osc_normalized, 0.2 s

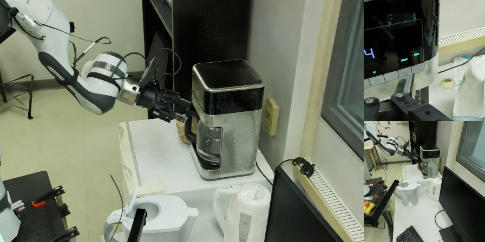R 624 -1 285, 80 -48 -35, -52 -85 -3, 84. Camera 130 -1089 1005, 34 78 -53, 92 -40 0

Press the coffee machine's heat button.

[0.001, -0.006, 0.003, -0.002, 0.002, 0.004, -0.90]
